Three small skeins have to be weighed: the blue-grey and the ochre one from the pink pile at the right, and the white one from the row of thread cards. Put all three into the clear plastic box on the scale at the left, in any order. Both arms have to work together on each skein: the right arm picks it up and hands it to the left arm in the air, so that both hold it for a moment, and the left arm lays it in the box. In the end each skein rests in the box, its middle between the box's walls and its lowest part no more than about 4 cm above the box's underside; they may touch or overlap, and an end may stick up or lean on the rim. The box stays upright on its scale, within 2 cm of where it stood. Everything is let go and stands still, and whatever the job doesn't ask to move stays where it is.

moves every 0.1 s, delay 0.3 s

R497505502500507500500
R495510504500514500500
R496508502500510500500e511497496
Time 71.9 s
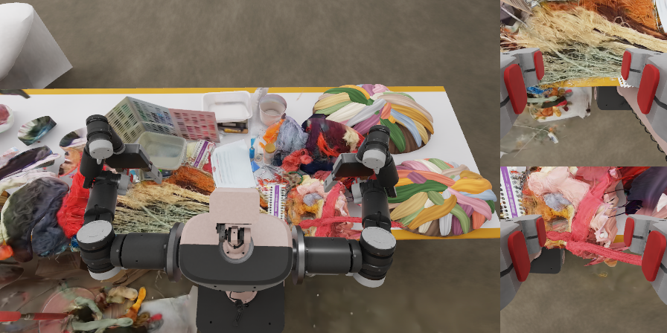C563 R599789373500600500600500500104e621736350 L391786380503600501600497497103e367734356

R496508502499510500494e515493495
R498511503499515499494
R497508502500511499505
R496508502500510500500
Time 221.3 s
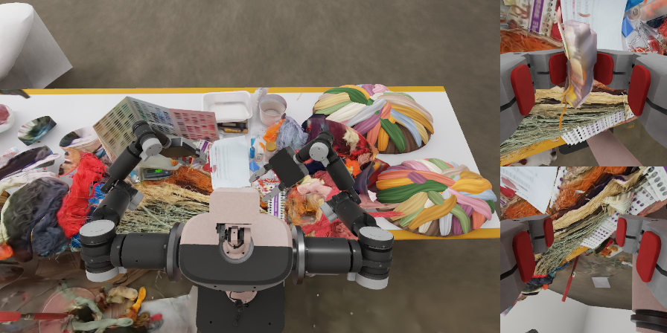C563 R513813381445583486557525421088e595756348 L442810414534593517594468488015e378747355

R500502498502497499500 L488501504
R500502497502497499495 L489501504502500502500
R499503496502496499495 L487501505
R499503496502495499500 L486501505501500502500
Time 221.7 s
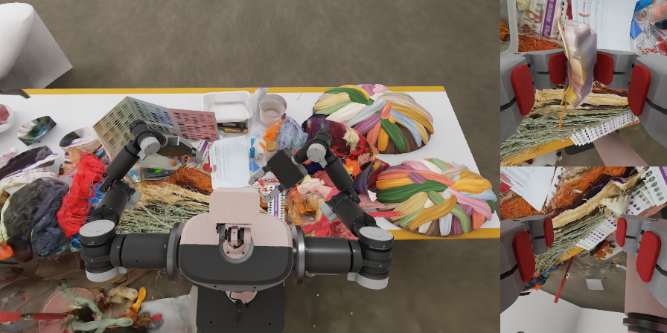C563 R513814379447584486561525425088e594756348 L437811416531593518595471488015e376747355

R499503497502496499500 L486501505501500503500
R499502497502496499500 L487501504502500502500
R500502497502496499500 L487501504502500502500
R500503497502496499500 L486501504
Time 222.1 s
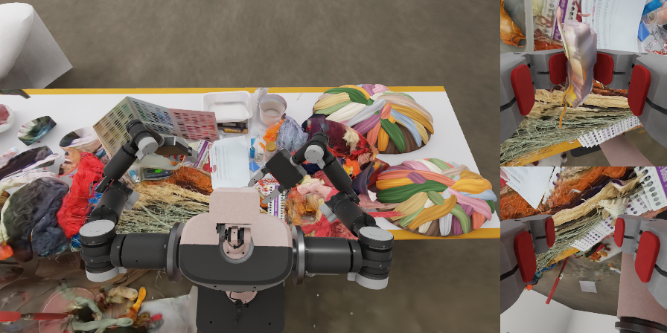C563 R513815378449585485565527429084e593756349 L431811418528594520596474487015e374746355

R499503497502496499500 L488501504501500502500
R499502497502496499500 L488501505
R500502497502496499500 L487501505501500502500
R500503497502496499500 L486500505501500503500
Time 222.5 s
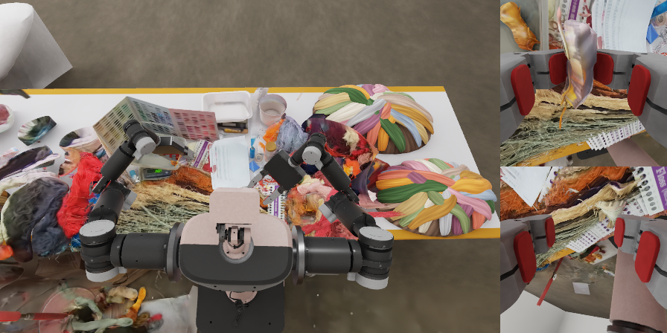C563 R513816376452586485570528435084e592756349 L425811420525594522597477487015e372746354

R499503497502496499500 L487501504501500502500
R499503496502496499500 L486501504502500502500
R499503496502496499500 L486501505
R499503497502496499500 L486501505501500502500
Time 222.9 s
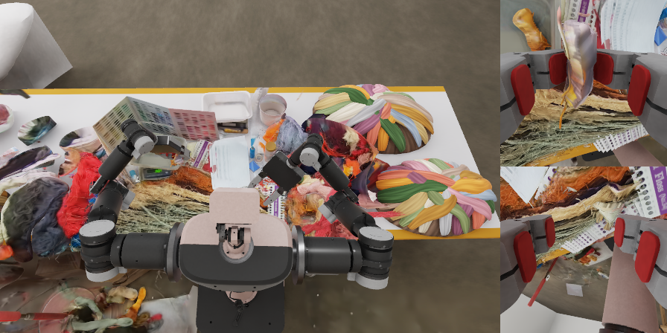C563 R513817375454587485574528439084e592755349 L421812422523595523597480486015e370745354

R499502497502496499500 L488501504
R500502497502496499495 L489501504501500502500
R500502497502496499495 L487501504502500503500
R499503497502496499500 L486500504502500503500
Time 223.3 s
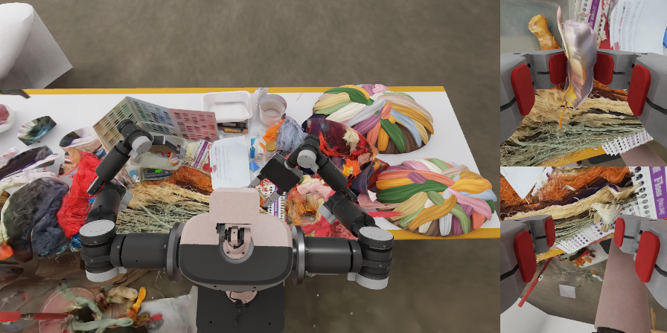C563 R512818374456589485578529444084e591755349 L415812423520595525597483485015e368745353

R499503497502496499500 L486501504
R500503497502496499500 L486501505501500502500
R499503497502496499500 L486501505
R499503497502496499500 L487501505501500502500
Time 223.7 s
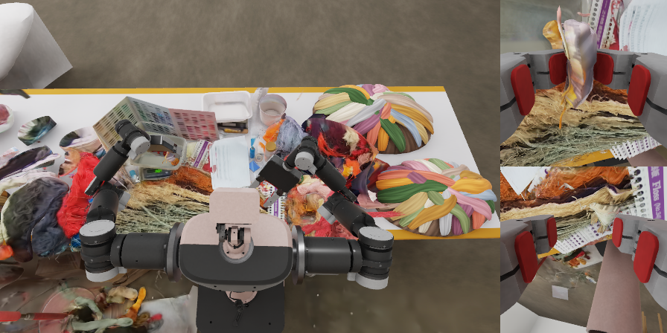C563 R512819373459590485582529451079e590755349 L409812426517595528598487485015e366745352

R500502497502496500500 L488501504
R500502497502496500500 L488501504501500502500
R500503498502496499500 L487501504502499502500
R499503498502496499500 L487501504502500502500
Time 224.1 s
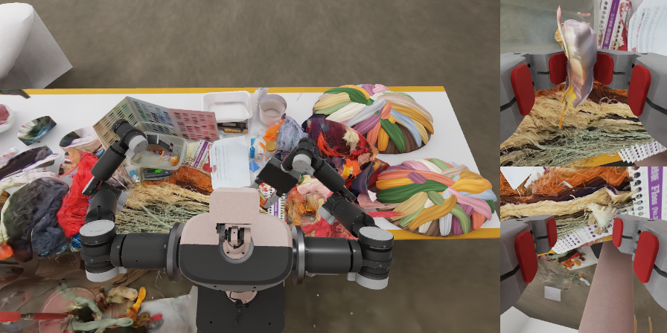C563 R512820371461591485585529456079e589755349 L404813428515595529598489485015e364744352

R499503497502496499500 L487501504501500502500
R500503497502496499500 L486501505501500503500
R499503497502496499500 L486501505
R499503497502496499500 L486501504501500502500
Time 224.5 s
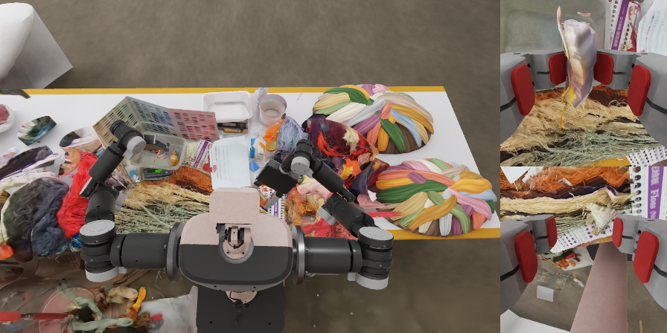C563 R512821370463592486588530462079e589755349 L399813429512594531599493485015e363744351

R500502497502497499500 L488500503
R500502497502497499500 L488501504501500502500
R499503498502496499500 L487502505502500502500
R499503498502495499500 L487502505502500502500
